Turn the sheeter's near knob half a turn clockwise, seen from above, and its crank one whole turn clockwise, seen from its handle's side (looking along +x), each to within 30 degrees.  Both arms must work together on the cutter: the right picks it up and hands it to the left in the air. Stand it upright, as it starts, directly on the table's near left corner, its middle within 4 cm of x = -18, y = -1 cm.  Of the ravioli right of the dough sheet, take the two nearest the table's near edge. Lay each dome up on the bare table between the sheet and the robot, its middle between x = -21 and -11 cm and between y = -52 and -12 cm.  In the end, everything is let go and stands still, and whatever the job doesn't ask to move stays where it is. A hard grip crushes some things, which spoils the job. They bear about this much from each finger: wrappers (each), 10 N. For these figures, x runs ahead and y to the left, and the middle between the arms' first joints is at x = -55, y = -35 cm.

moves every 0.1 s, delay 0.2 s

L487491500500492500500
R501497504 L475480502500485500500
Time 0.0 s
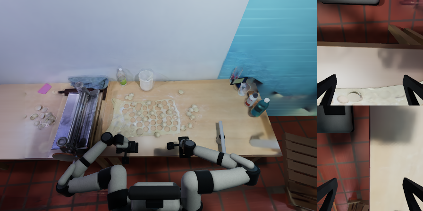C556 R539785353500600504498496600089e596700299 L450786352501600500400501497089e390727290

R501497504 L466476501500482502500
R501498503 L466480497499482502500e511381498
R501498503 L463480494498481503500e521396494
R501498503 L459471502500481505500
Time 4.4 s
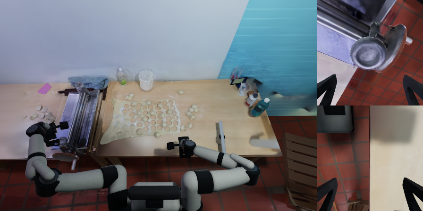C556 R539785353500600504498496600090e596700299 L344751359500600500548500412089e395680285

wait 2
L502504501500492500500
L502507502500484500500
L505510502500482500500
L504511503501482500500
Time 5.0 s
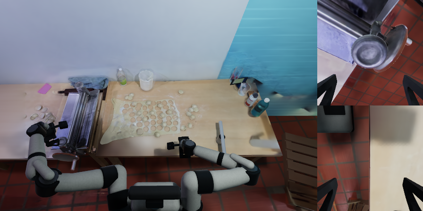C556 R539785353500600504498496600090e596700299 L344751358500600499555500417089e395680285

L504511502501482500500
L504511503500482500500
L504512503500482499500
L504514502500482499500
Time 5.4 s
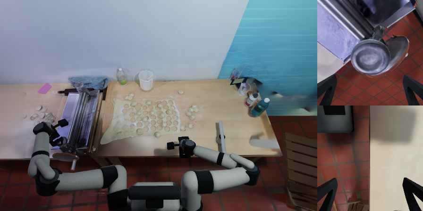C556 R539785353500600504498496600090e596700299 L345754359499600500576500435089e394682286

L503518500500483500500
L504519500500486500500
L503516500500489499500
L502513501500492499500
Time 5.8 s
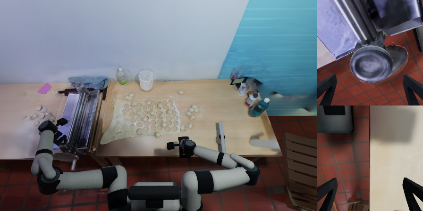C556 R539785353500600504498496600090e596700299 L345759360499600500590501456089e392687288

L501511501500493500500
L500510499500494500500
L500509499500495500500
L499507500500495500500
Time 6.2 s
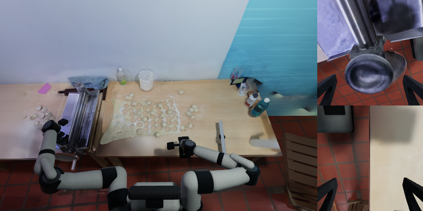C556 R539785353500600504498496600090e596700299 L346763360500600500594500467089e391692289

L499506500500495501500
L499507498499495500500
L499507499500497500500
L499504499
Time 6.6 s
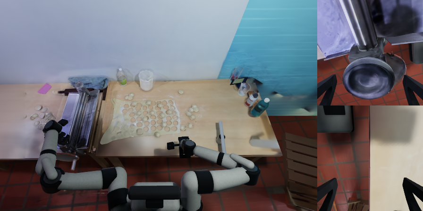C556 R539785353500600504498496600090e596700299 L346765360500600500596500473089e390695290

L500503498
hold
hold
hold
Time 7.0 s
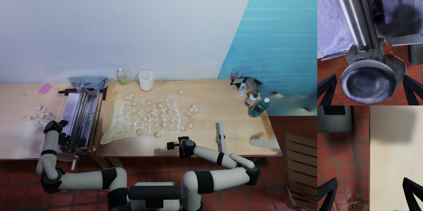C556 R539785353500600504498496600090e596700299 L346767360500600500597500475089e390696290

L500500500500499500494
L500500500500499500494
L500500500499500500488
L500500500499500500488
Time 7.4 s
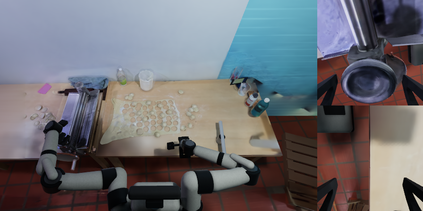C556 R539785353500600504498496600090e596700299 L346766360500600500597500475085e390696290

L499500499500500500488
L499499499500500500488
L500498501500500500488
L501500501500500500489
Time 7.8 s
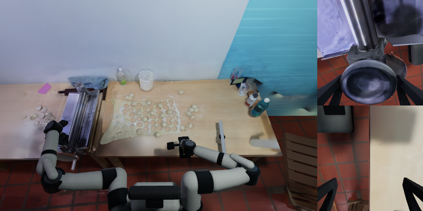C556 R539785353500600504498496600090e596700299 L346767360500600500597500475068e390696290

L501499501500501499494
L501499501500501500494
L501500500500523500494
L501500500500546499504
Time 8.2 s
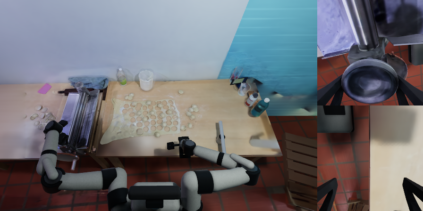C556 R539785353500600504498496600090e596700299 L346767359500600499597500476067e390695290

L501496503501556500500
L501496502501555500500
L501497501501555500500
L501498501501554500500
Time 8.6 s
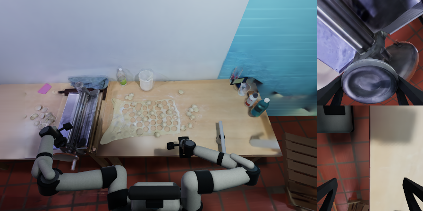C556 R539785353500600504498496600090e596700299 L345767360500600499566500425067e391689287

L501499500500554500500
L502500499499554499500
L503501499499532499500
L502502499500510499500
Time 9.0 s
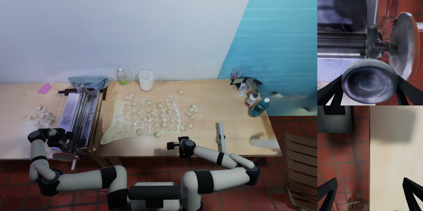C556 R539785353500600504498496600090e596700299 L345767360499600500493500400067e390694288

L502500500
L502500499
hold
L501500500500501500516
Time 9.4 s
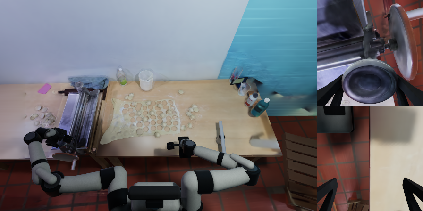C556 R539785353500600504498496600090e596700299 L345767360500600500476500403067e388704288

L502500500500501500516
L501500500500501500511
L502499502
L501500502
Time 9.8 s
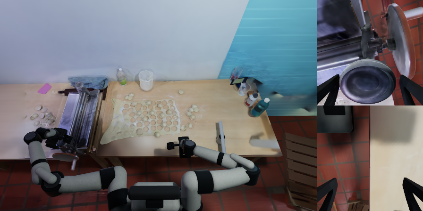C556 R539785353500600504498496600090e596700299 L345767359500600499475499403080e388703288

hold
L500501500500477500500
L500500500500454500500
L494492498499445503500
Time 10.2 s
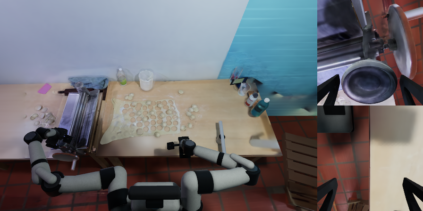C556 R539785353500600504498496600090e596700299 L346768360501600500480500402081e388701288

L495484505502446503500
L498491503501446502500
L500500499499446501500
L502502500500446500500
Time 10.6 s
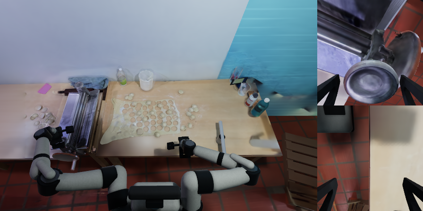C556 R539785353500600504498496600090e596700299 L346766360500600500553500415081e392688287

L502504500500450499500
L502509496499468498500e490541503
L501515491498488498500e494525499
L498514490497496499500
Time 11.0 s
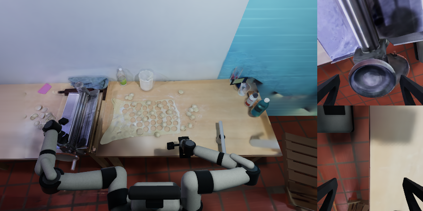C556 R539785353500600504498496600090e596700299 L346763362498600502595502468081e390694289

L500503498
L498496501
L497498498
L498499498
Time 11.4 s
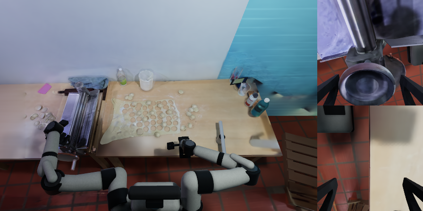C556 R539785353500600504498496600090e596700299 L347767360501600500597499474081e389700289

hold
hold
L499500500500500500494
L500499500500500500494
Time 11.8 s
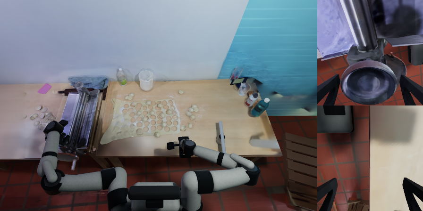C556 R539785353500600504498496600090e596700299 L346767360500600500597500475081e389700289

L500500500500500500488
L500500500500500500488
L500500500500500500488
L501501500500500499488
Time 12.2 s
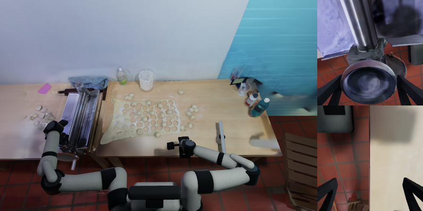C556 R539785353500600504498496600090e596700299 L346767360500600500597500475069e389700289

L501501500500500499494
L501500500500500499494
L500500501500517500494
L501500500500523500504
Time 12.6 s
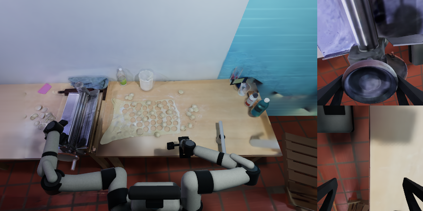C556 R539785353500600504498496600090e596700299 L346767360500600500597500475067e389699289

L501497502501536500500
L500498501501548500500
L500498501501554500500
L500498501501555500500
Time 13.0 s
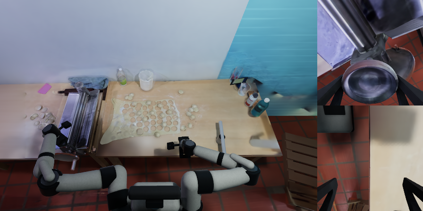C556 R539785353500600504498496600090e596700299 L346767360500600499579500439067e390692287

L500499500501556500500
L501500499500555499500
L501500499499555499500
L502501499499532499500
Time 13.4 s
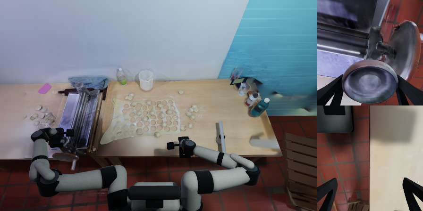C556 R539785353500600504498496600090e596700299 L346767360500600500513500401067e391691287

L502503499501509499500
hold
hold
hold
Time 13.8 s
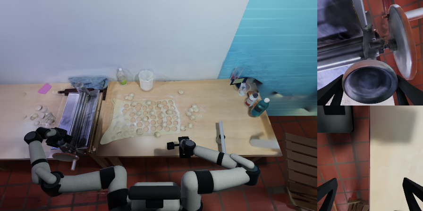C556 R539785353500600504498496600090e596700299 L346767360500600499476499403067e388703288

hold
L501500500500501499520
L501500500500501499520
L500500501501500499514
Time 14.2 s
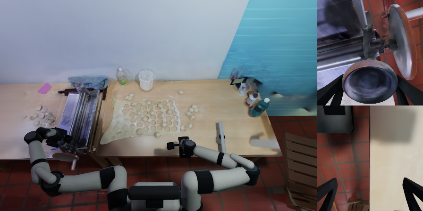C556 R539785353500600504498496600090e596700299 L346766360500600499475499403069e388702288

hold
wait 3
L501481497500501500500
L501461494501502501500
L499464483504508506500
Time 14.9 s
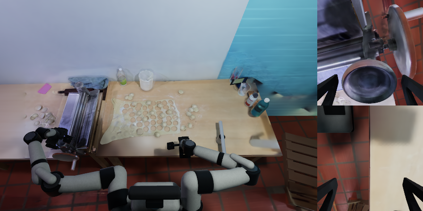C556 R539785353500600504498496600090e596700299 L347766359502600499474500403085e389698287

L501476476507515509500
L504491466506518509500
L506497466506518507500
L504495481504511505500
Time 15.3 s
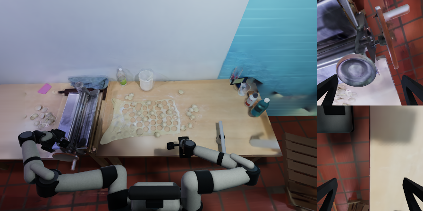C556 R539785353500600504498496600090e596700299 L347758351496600506462504408086e393683285

L503493482505511506500
L504496476507516507500
L501499476503510505500
L501499486505510505500
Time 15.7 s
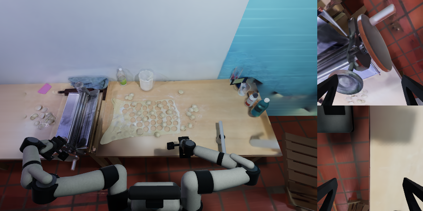C556 R539785353500600504498496600090e596700299 L350759341492599514444507417086e398673278

L503502485508515507500
L505513477506518507500
L505514489507518508500
L505516499508518508500
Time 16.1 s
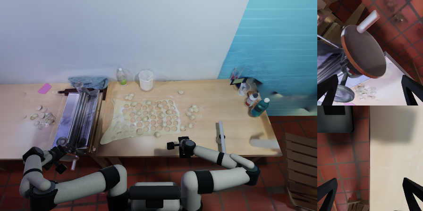C556 R539785353500600504498496600090e596700299 L351762331488597522430507429086e402668272

L504521497508518507500
L505524497507519507500e495509494
L507526498507519506500e494512495
L509525501508519506500
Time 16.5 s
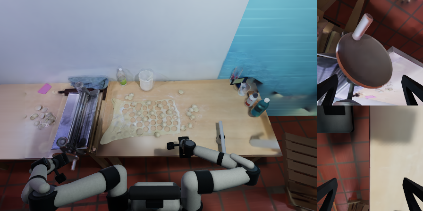C556 R539785353500600504498496600090e596700299 L352770328485593534414505449086e403668269

L506523502508519507500
L504521500507517506500
L506523496504514504500
L505518498504512504500
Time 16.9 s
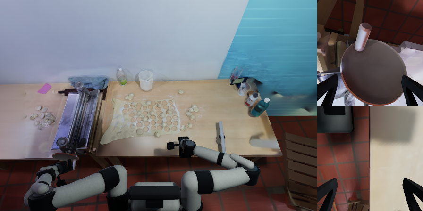C556 R539785353500600504498496600090e596700299 L354779327487587547404500473086e401672269

L503509500503507503500
L502508498502506502500
L502507500502507502500
L503509498502506502500
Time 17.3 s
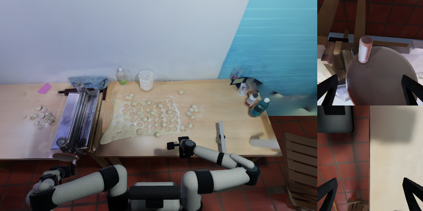C556 R539785353500600504498496600090e596700299 L355785326489584552401497485086e399676271

L504508499502505501500
L502507499502505502500
L501506500502505502500
L502506499501505501500
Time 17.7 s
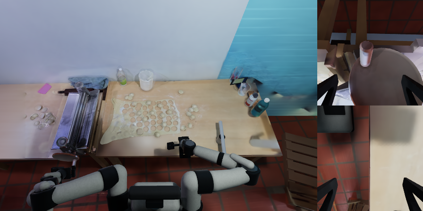C556 R539785353500600504498496600090e596700299 L356788326491583555401495491086e397678272

L502506499501505501500
L503504499501504501500
L503503499
L502501500
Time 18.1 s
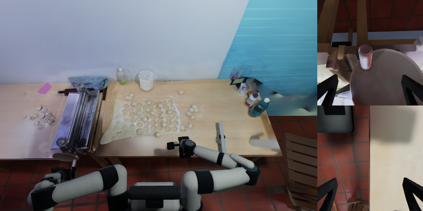C556 R539785353500600504498496600090e596700299 L356790325492582557400493496086e397680273

hold
hold
hold
hold
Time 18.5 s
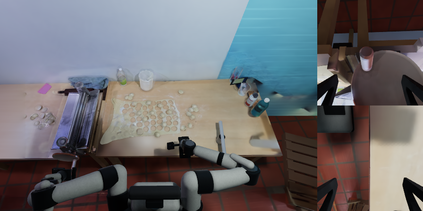C556 R539785353500600504498496600090e596700299 L356790325492582557400493497086e396680273

hold
hold
L500508506500500500494
L500517513500500500494
L500514510500500500488
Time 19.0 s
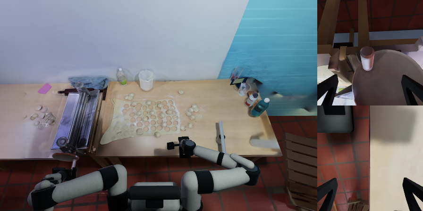C556 R539785353500600504498496600090e596700299 L356791325493582557400493498085e396681273

L500511511501500500488
L497511509500499501488
L497513511500499501488
L500508508500500500488
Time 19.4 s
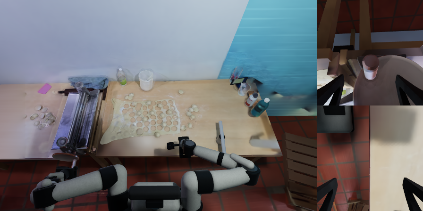C556 R539785353500600504498496600090e596700299 L357796329494582557400493498068e394685275

L497507504499499500488
L496506505499499501488
L498506506500499500490
L499506504
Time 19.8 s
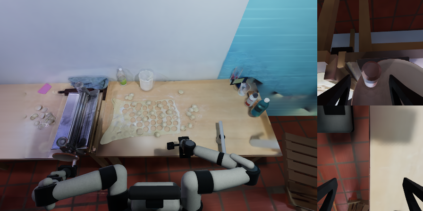C556 R539785353500600504498496600090e596700299 L357800332494581558400493498049e393688277

L497505503
L497504504
L498503505
L498504504
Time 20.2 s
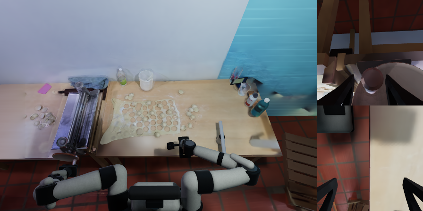C556 R539785353500600504498496600090e596700299 L357802333494581558400494499042e392691277

L497502503
L497501501
L497500501
L497500501
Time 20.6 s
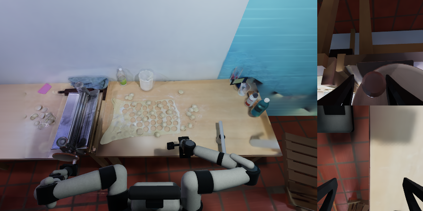C556 R539785353500600504498496600090e596700299 L357803334494581558400494499042e392692278

L497499501
L496499501
L497499500
L498499500
hold
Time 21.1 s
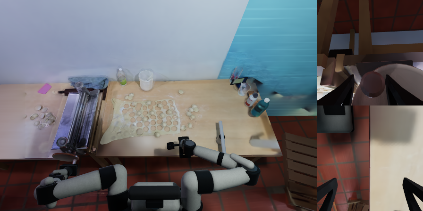C556 R539785353500600504498496600090e596700299 L357803334494581558400494498042e392692278

L499500500500500500460
L500500500500500500460
L500500500500500500473
L500500500500500500478
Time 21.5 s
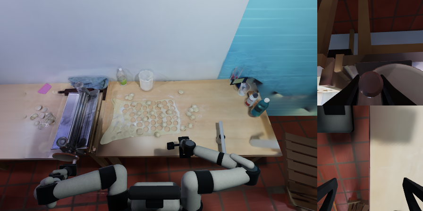C556 R539785353500600504498496600090e596700299 L356803334493582557400493498025e392692278

L501500500500500500478
L500500500500500500478
L497503500500500509490
L493506500500500517490
L489506501500500521490
L490505501500500521490
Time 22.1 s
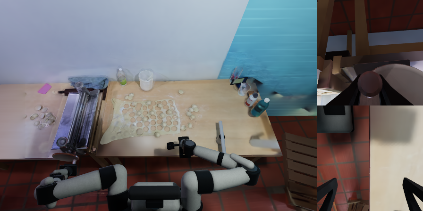C556 R539785353500600504498496600090e596700299 L355804334487581557401486498023e392692278

L489505501500500521490
L489504501501500521490
L489503500500500521490
L489502500500500521490
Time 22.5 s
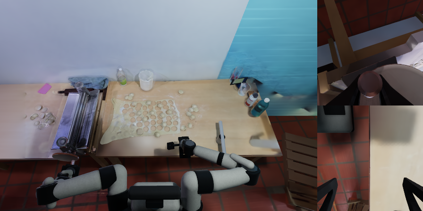C556 R539785353500600504498496600090e596700299 L350807334461573556411454498023e392693278

L490502500500500520490
L490501501500501520490
L489500501500501520490
L489499500500500520490
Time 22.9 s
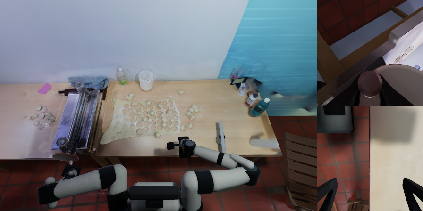C556 R539785353500600504498496600090e596700299 L346808334444561556426433498023e391695279

L489499500500500521490
L489498500500501521490
L490497500500501521490
L490496500500501521490
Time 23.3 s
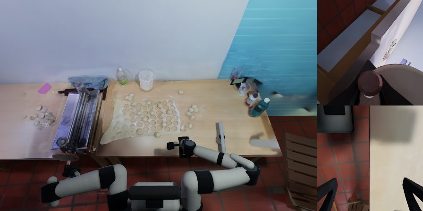C556 R539785353500600504498496600090e596700299 L341807334428543555448415499023e391701280

L490494501500501521490
L491492503500501521490e489517503
L491492502500500521490e485520496
L491492501500500521490e483522491
